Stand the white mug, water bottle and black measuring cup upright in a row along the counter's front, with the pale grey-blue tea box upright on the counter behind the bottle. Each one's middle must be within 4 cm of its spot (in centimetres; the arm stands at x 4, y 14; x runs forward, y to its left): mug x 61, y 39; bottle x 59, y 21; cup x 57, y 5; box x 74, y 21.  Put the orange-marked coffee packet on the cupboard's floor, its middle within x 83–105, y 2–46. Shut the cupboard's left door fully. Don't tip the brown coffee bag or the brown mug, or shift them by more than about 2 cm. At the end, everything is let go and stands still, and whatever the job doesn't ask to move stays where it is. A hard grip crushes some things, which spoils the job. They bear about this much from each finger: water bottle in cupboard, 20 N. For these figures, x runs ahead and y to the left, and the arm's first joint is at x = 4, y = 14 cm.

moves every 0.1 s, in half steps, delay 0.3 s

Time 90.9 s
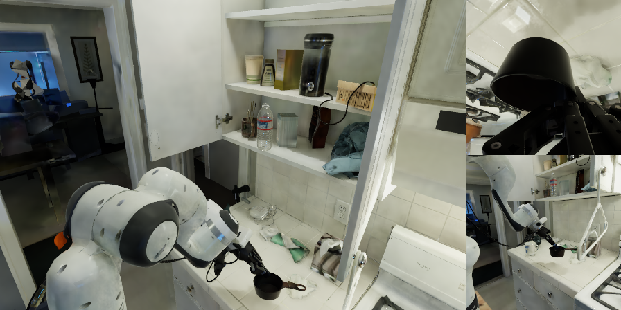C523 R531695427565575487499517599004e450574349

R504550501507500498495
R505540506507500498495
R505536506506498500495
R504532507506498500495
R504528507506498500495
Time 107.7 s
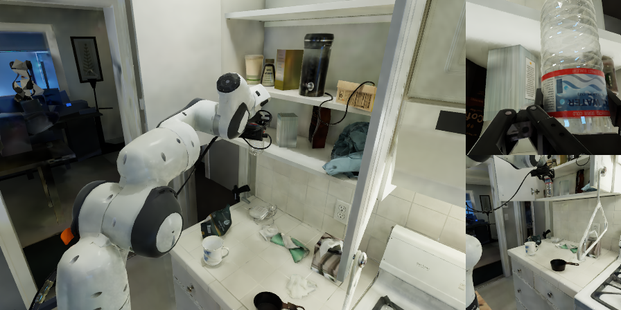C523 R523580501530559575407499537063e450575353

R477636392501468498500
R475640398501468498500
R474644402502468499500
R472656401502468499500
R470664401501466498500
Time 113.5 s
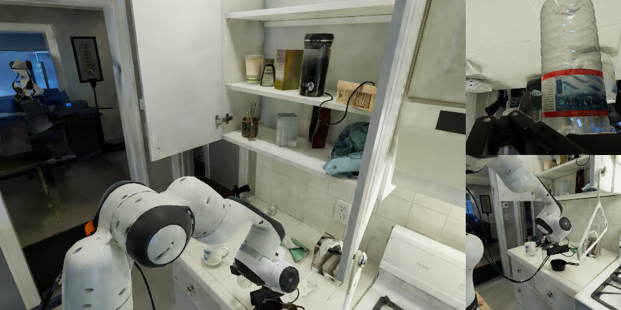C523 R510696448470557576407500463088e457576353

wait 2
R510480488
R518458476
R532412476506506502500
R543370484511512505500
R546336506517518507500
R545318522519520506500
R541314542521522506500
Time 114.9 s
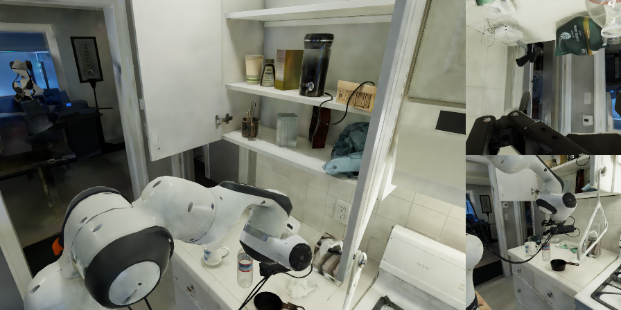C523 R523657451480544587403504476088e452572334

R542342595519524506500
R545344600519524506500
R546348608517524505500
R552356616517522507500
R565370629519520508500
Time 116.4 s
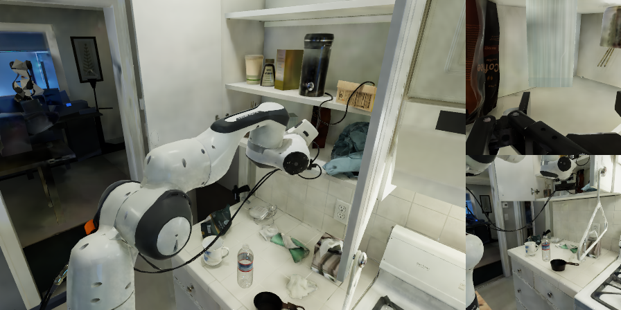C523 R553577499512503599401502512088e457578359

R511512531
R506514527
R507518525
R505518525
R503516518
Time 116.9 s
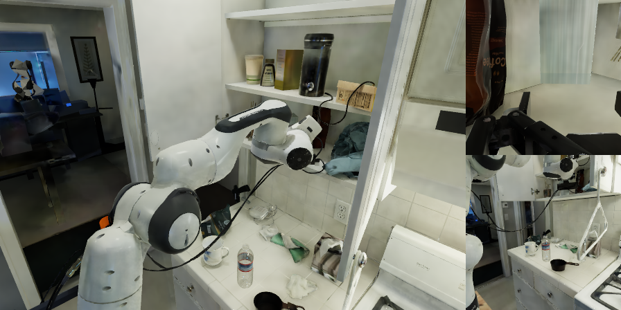C523 R557575504514500599401501514088e460582365

R501506511
hold
R497492497
R497494495
R497498495
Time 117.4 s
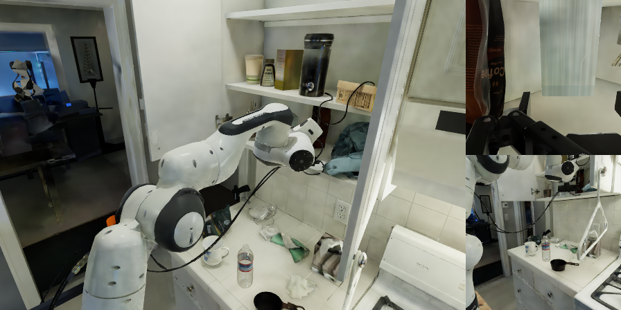C523 R558578507512500599401500512088e461584368

R497500495
R495502496
R495502496
R495502496
R497502495
R497502495
R497502495
R498500520
R499500544500502500500
R505500566
R513500586
R522504586
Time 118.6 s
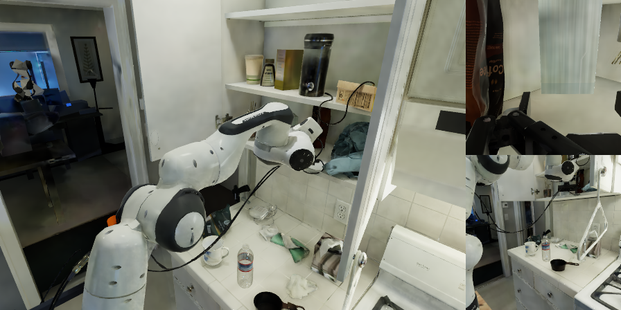C523 R557577508512500599401499512088e462585369

R527508582499506498500
R528508567497506497500
R527504554497506495500
R522502544497506495500
R520500537497506495500
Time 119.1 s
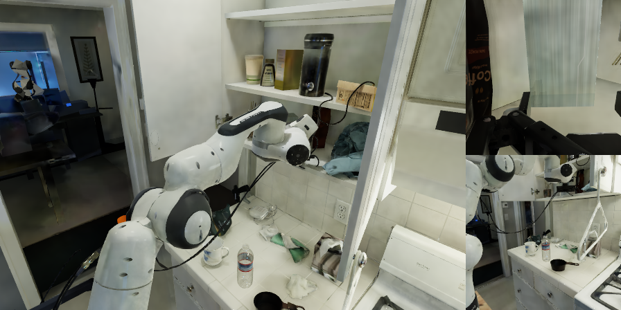C523 R556577518510499599401498510088e464591376

R516502530497506495500
R513504525497504497500
R511506520497504497500
R509506517497504497500
R510506516497504497500
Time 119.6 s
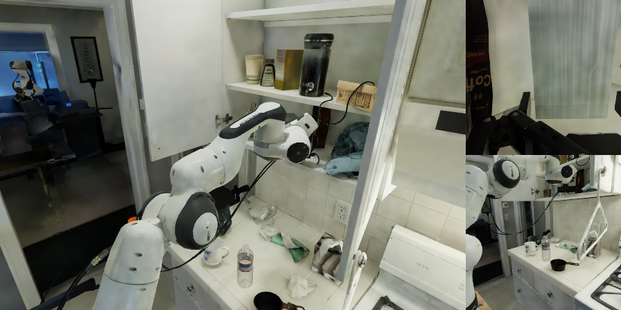C523 R558576522511498599401498511088e467596381

R508506515497504497500
R506504514497504497500
R505500512
R502496507
R501494502
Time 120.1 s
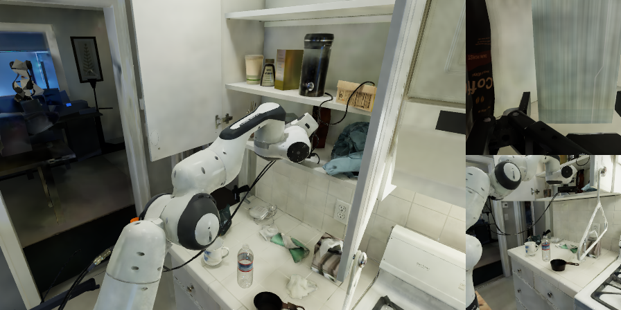C523 R559577524512499599401498512088e468598382

R501494498
R501496496
hold
hold
R498502499
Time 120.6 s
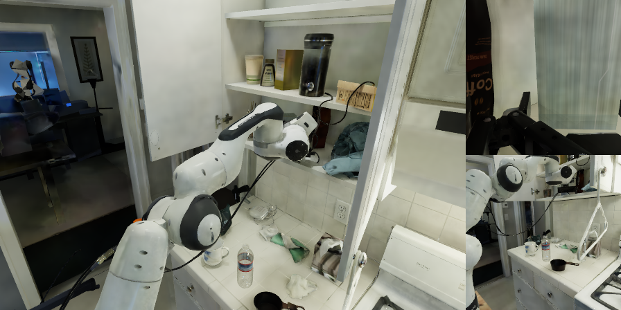C523 R559577525513500599401499513088e469600384

R498504499
R498502499
R498504499
R498504499
R498502499
R498504499500500500460
R498504499500498500460
R498496499500498500460
R496488499500498500460
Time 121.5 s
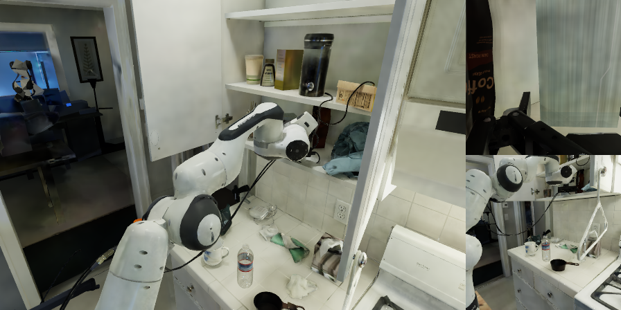C523 R560577525513500599401500513085e469600384

R496488499500498500460
R496488499500498500460
R498488499500498500460
R498488499
R498488499
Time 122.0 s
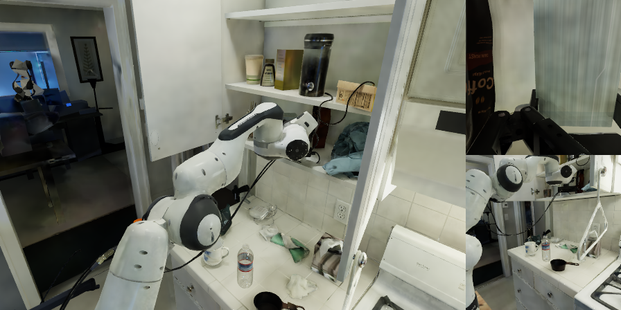C523 R560577525513500599401500513071e469600384

R498488499
R498488499
R498490499
R500494500
hold
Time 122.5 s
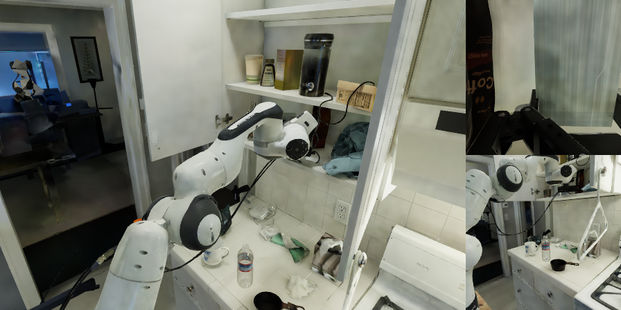C523 R559576525513500599401499513071e469600384

hold
hold
hold
hold
R493500496
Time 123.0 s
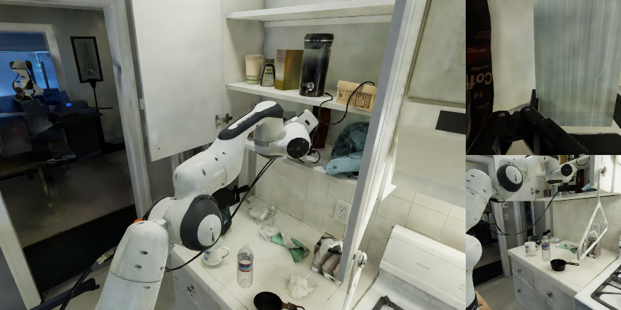C523 R559575525512500599401499512071e469599383

R485496487502500501490
R466492469506498502490
R446488450510496503490
R411480414513490504490
R379476383515484507490
R350478356512474508490
R330484337510468507490
R334502340505462506490
R343518349499460504490
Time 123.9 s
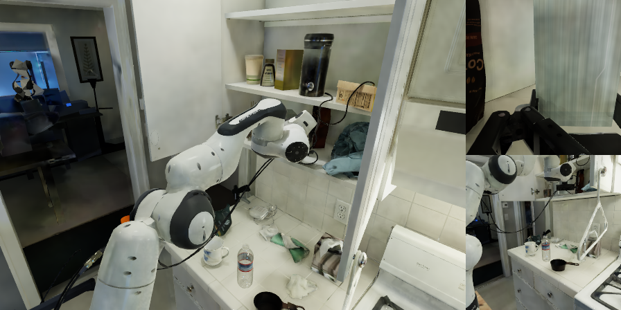C523 R553571517508495600400498508071e464590375

R365554373492460500490
R389580393490460497490
R416628412489462495490
R439664427490464493490
R460690448492468491490
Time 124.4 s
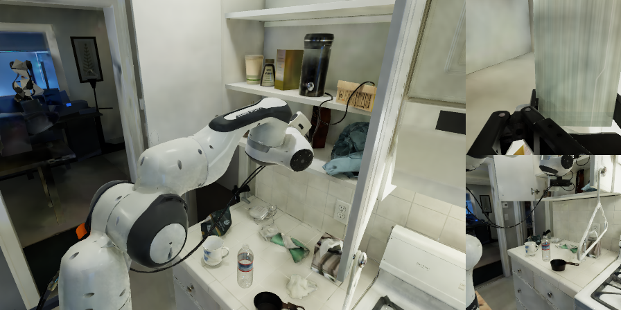C523 R533568495486494599401496485071e455575352

R472700462495472490490
R486702479495476488490
R493700489495478488490
R498696493497480489490
R502692494497480489490
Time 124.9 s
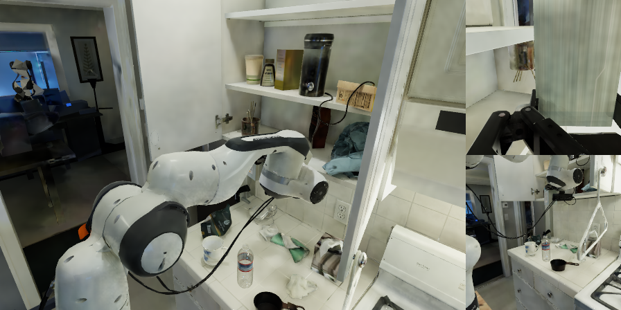C523 R527602484463504593407498463071e458576351

R504690493497482489490
R507686492497482489490
R509682492497484491490
R512678493497486491490
R512662495498488493490
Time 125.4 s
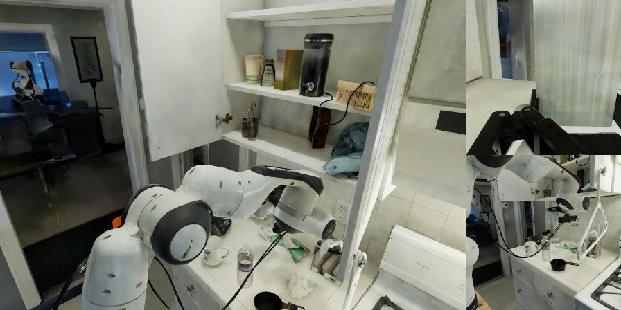C523 R529641482453511588412499453071e468585363

R509646497498490493490
R507618498500490494490
R504594501502492494490
R501568504504494495490
R499552504504494495490
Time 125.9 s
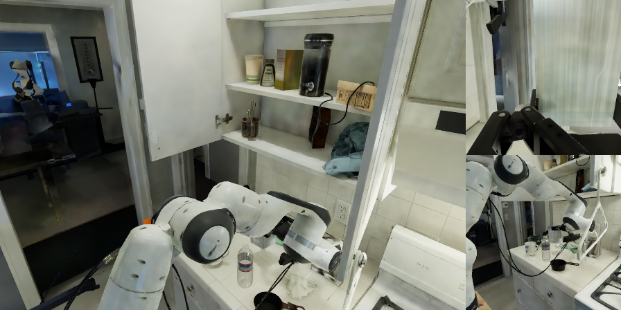C523 R532672479448517584415498448071e477596373

R496538505506496495490
R496530505506496495490
R494522505507496496490
R494518505507498496490
R492514506507498496490
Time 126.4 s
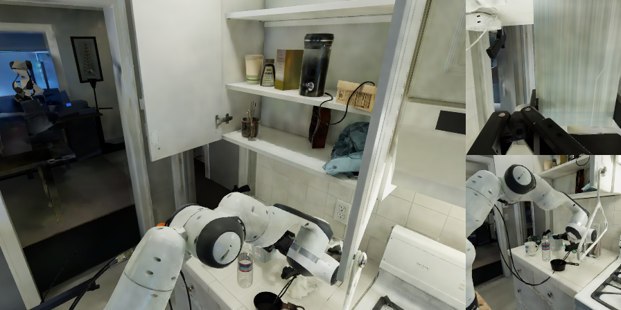C523 R533687478446519582416496446071e482604377

R492510506507498496490
R491506508507498496490
R492504506507498496490
R494502506507498496490
R492506506507500496490
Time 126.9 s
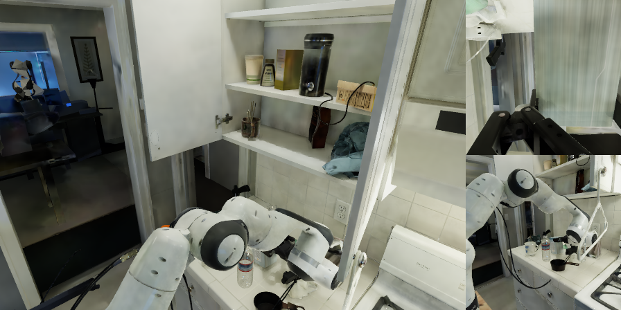C523 R533693477446520582416496445071e484607379

R492506506507500496490
R491506508506500495490
R491506508506500495490
R491506508506500495490
R491506508506500495490
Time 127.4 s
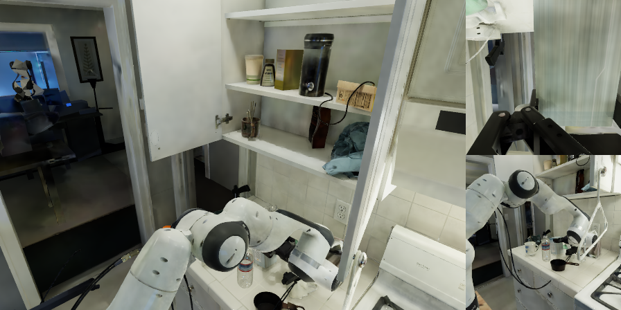C523 R533693477445519581417496445071e485608379

R491506508506500495490
R494504506506500495490
R496504505
R501504504
R501502502
R504502501
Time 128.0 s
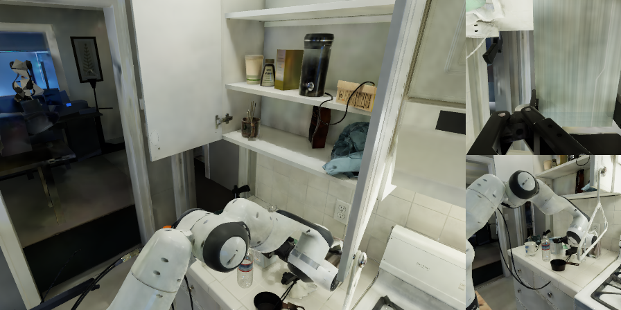C523 R532693478444518581417499444071e485608379

hold
hold
hold
hold
hold
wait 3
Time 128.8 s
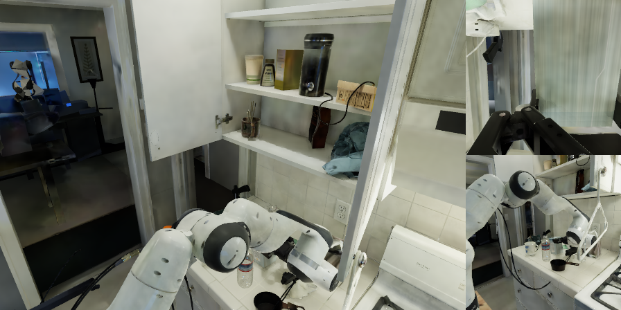C523 R532693478445518581417500444070e485608379

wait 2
R498502499498502499518
R498502499498502499518
R498502499498500499518
R494494498499498502512
R492488500
R491486501
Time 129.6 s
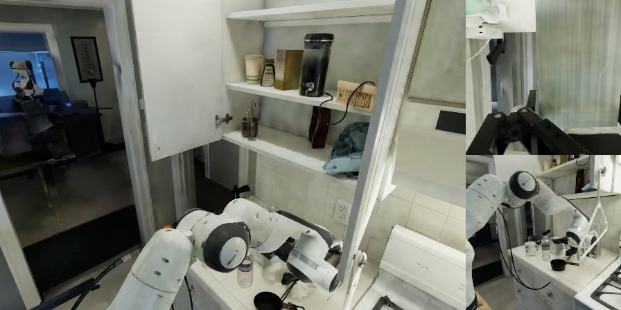C523 R533695478446519582416500445081e485608379

R494486500
R494486500
R496486499
R499488498
R501490496
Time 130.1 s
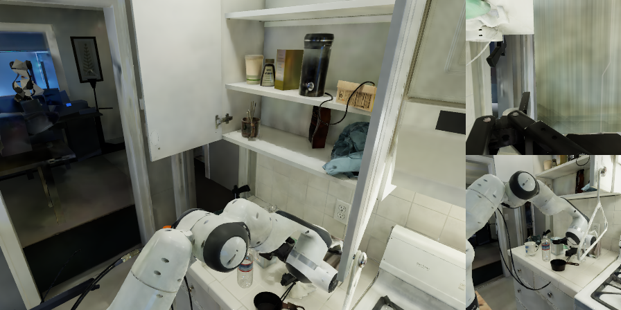C523 R533695479446519582416500445088e485609379

R503494497
R515480479498502499500
R524468461496504499500
R521444460486510498500
R511426464478516495500
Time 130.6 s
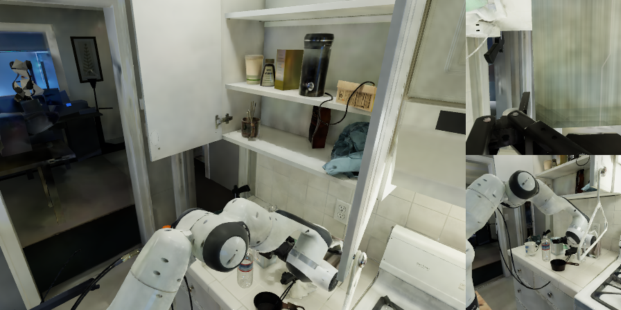C523 R532694479445518582417500445088e485607378

R486406485463526493500
R461398503449534489500
R429396512443540487500
R409396510441542486500
R391412494448544484500
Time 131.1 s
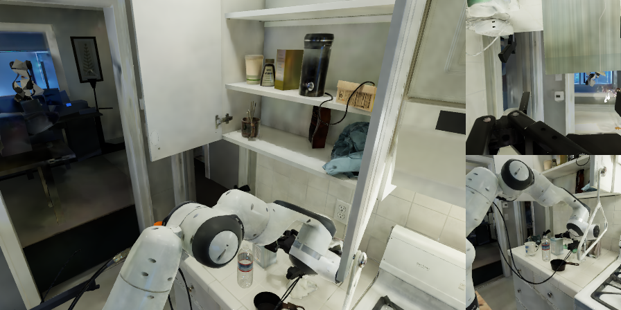C523 R538681475455532583411495454088e476596372

R386426477453544483500
R386448463460542481500
R388460457464540481500
R397474462472536483500
R406484467478532483500
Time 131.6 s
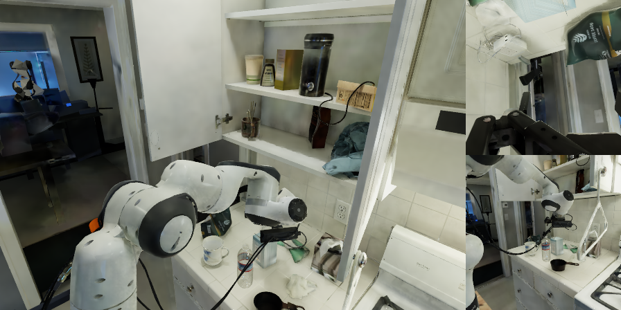C523 R524663480479561577403493479088e456578358

R418496475484528485500
R429504480486526485500
R437510487488524486500
R444512493491522487500
R451514497493520488500
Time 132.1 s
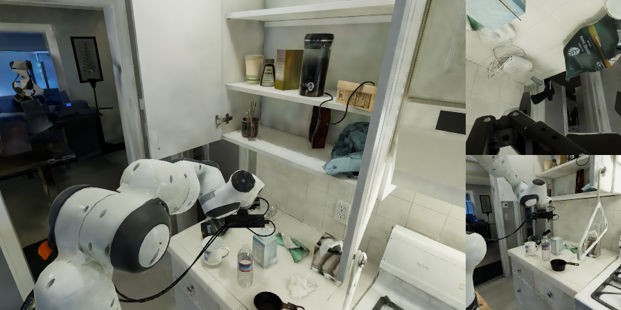C523 R506658477502575566400502500088e447572343

R457516497495520488500
R461516498495520490500
R462518501495518490500
R463518503497518491500
R464520508497516491500
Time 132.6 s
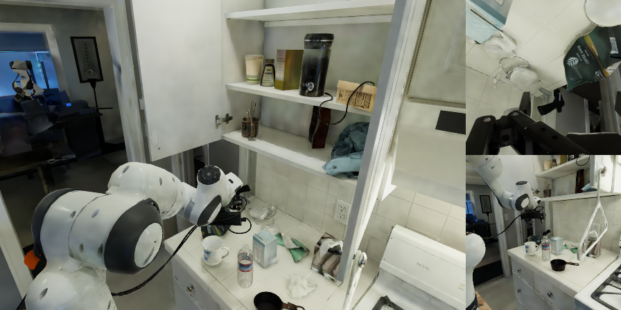C523 R494661477517579559402511515088e444571340

R463526512499516491500
R462532515497516491500
R463542520497518491500
R463548526497520491500
R463552539499520489500
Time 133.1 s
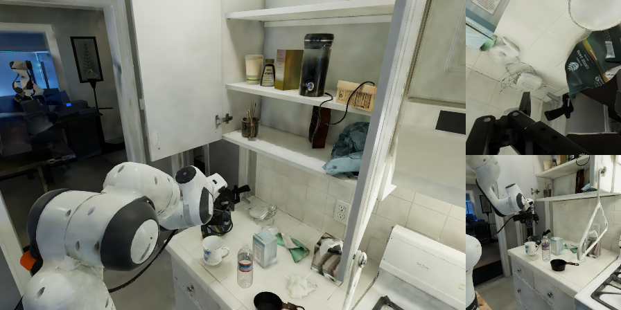C523 R486663478527579555404517523088e442571341

R464554550502520488500
R462566562504520487500
R460574569506522487500
R454592582511522485500
R447604592514522483500
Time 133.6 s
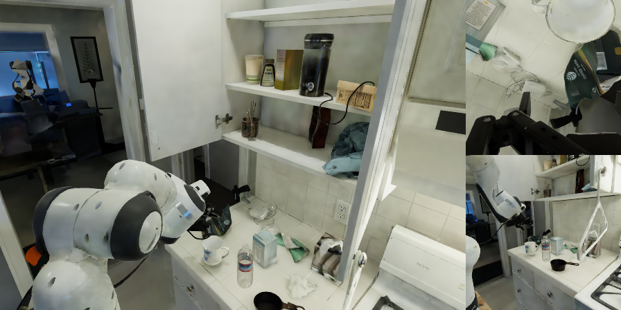C523 R477672480540577550409524534088e442572347

R447612599516518482500
R450614602518516482500
R461600593515512486500
R471586581514508488500
R484558560509504492500
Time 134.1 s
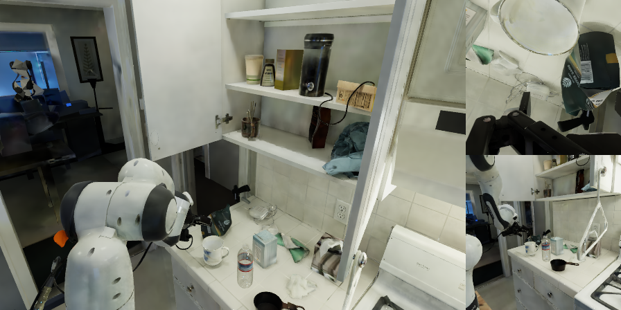C523 R469687490555568549419532548088e445578363

R493534544506502495500
R498516529
R500506521
R497506516
R496508513
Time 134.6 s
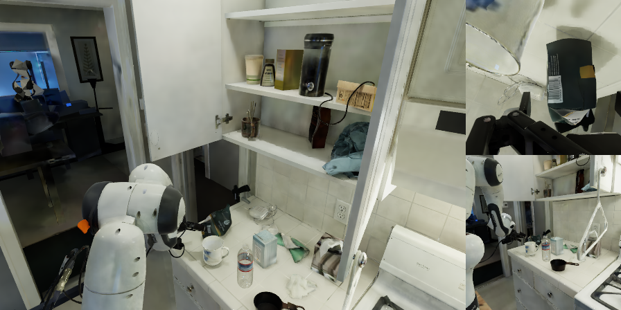C523 R464699499562561550423533555088e445586377

R496512511
R495512509
R498508506
R499504502
hold
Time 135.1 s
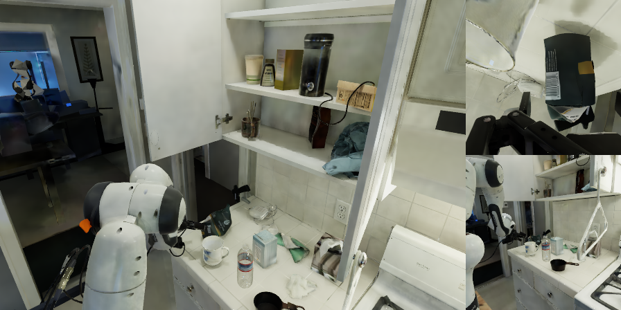C523 R464699501562560550423534555088e445587379

hold
R501496498
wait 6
R516512509
R532526518
R541538529
R541550538
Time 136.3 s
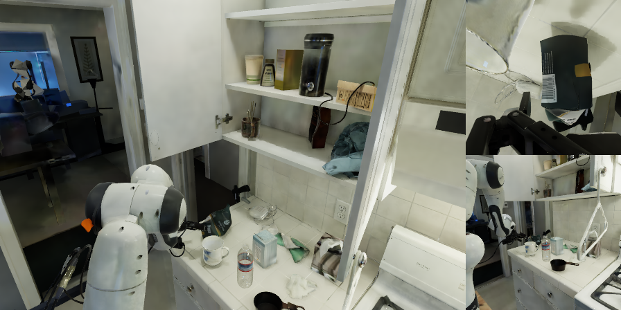C523 R464700501562560550423534555088e445589380

R534554540
R526552539498498506500
R519544535500498506500
R515536532500498506500
R508528523500498506500
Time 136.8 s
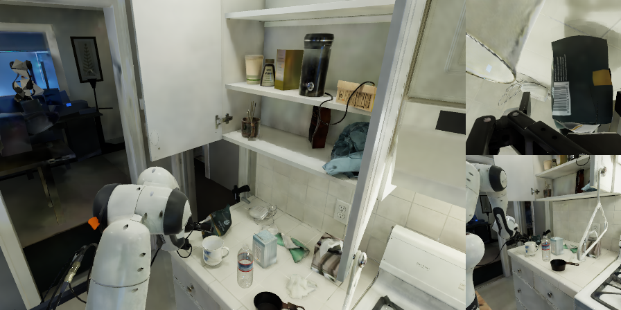C523 R472704504564558550425536555088e447592383

R503520518500498506500
R500516513500498506500
R499514510500496506500
R500514508498496506500
R500514506498498506500
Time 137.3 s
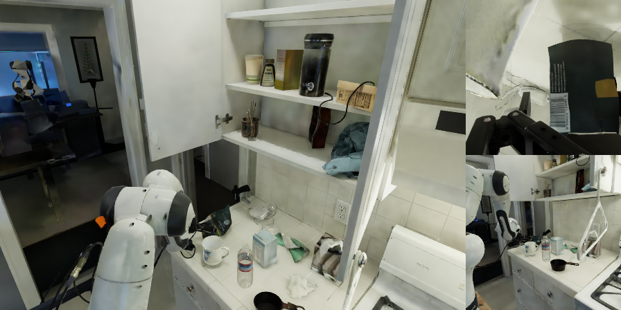C523 R474708507565558549425536556088e448595387

R501512504
R499506504
R495502503
R496498501
hold
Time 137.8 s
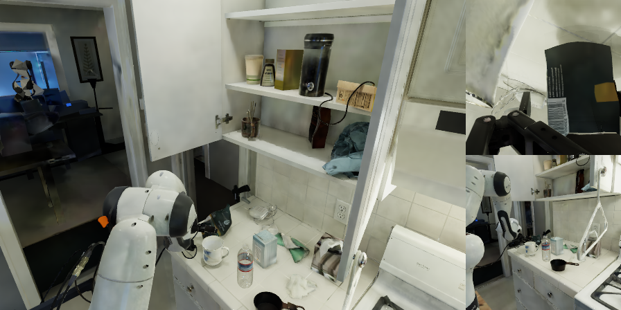C523 R475710508562560550424533555088e449596388

hold
R503498497
R503498497
hold
hold
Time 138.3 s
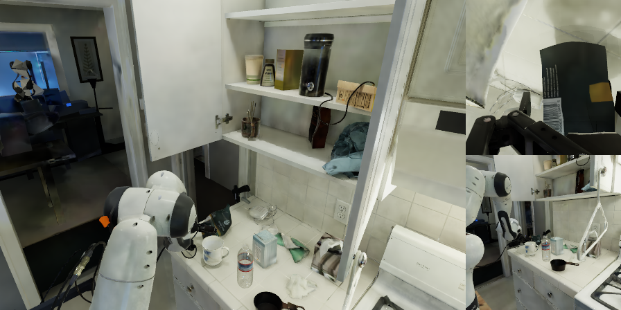C523 R474710509562561550423533555088e449597388

hold
hold
R499498498500500500460
R501498498500500500460
R501484498500502500460
R501470498500502500460
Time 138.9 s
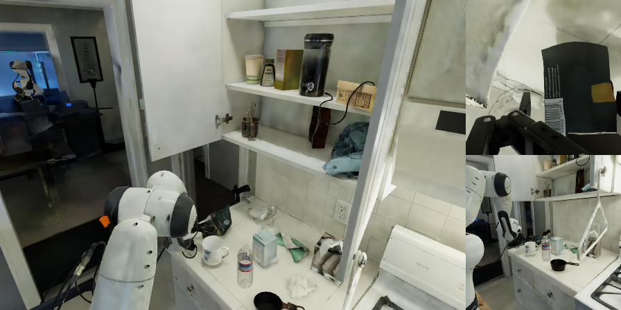C523 R474710509562561550423534554085e450596388

R501454498500502500460
R501442496500500500460
R502452494501500498460
R502466492501500498460
R502482488
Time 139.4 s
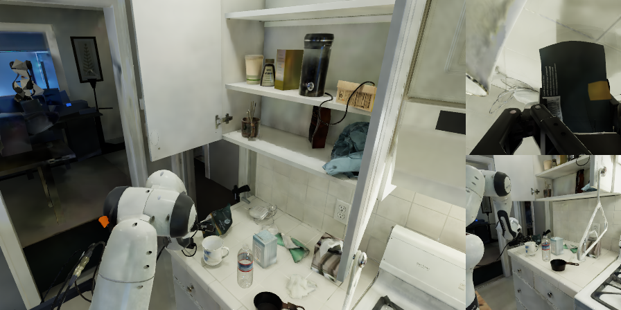C523 R474707510562561550423534555056e449596387

R500492485
R500494485
R500494485
R500492487
R500492492
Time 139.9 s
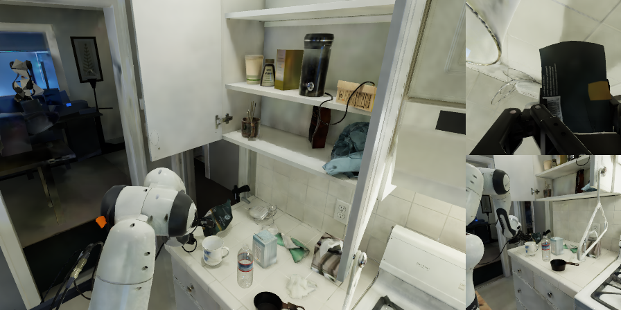C523 R474703510562560550423534554056e449594385

R501494496
hold
hold
hold
hold
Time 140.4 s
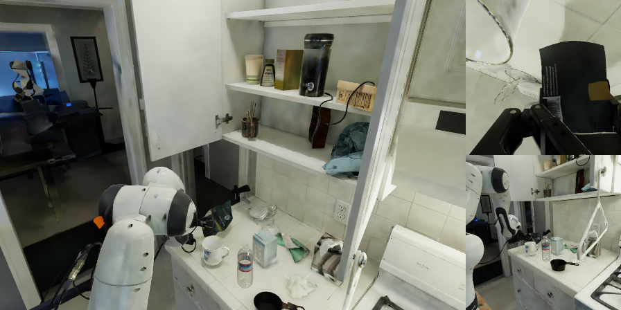C523 R474702509562560550423534555056e449593384

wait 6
R499484502
R500466500
R500424494502502501490
R500388487
R499344470502506499490
R499318449501508498490
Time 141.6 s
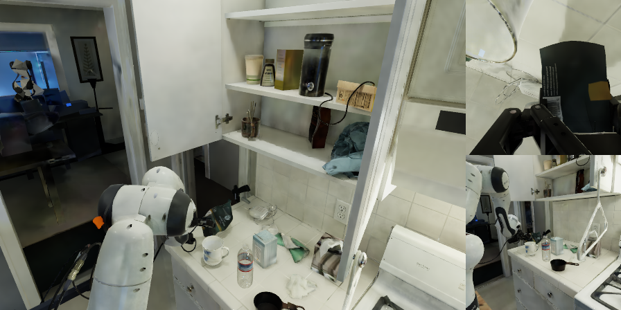C523 R474701508562561549424534555056e448591383

R498304426501512496490
R497302407500514494490
R501308396500516494490
R502314392500516494490
R507318395500516494490
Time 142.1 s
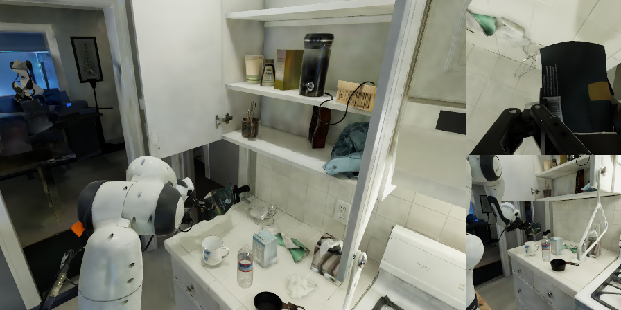C523 R474668504565560546427533560056e444581368

R512318399499518496490
R519318410501518496490
R525316420501518496490
R536314436502518499490
R544310451502518499490
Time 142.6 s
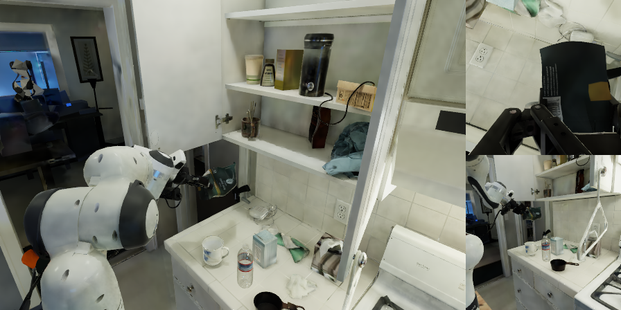C523 R475636489570559540434534567056e438572348

R565316474504516501490
R582322492503516503490
R604352523503512503490
R617378548501508504490
R639420587
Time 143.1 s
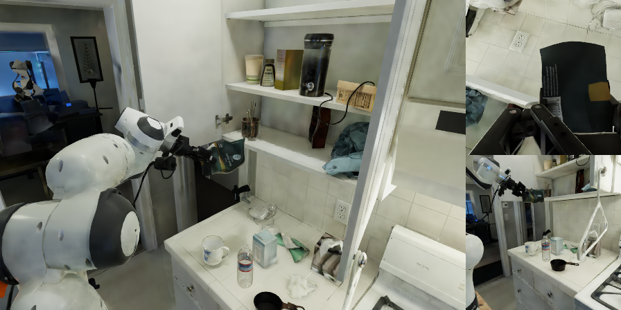C523 R482601476575558533442534574056e435570336

R655452615498500506490
R667488639498494506490
R669508657499490504490
R657522655500486500490
R644528651500486500490
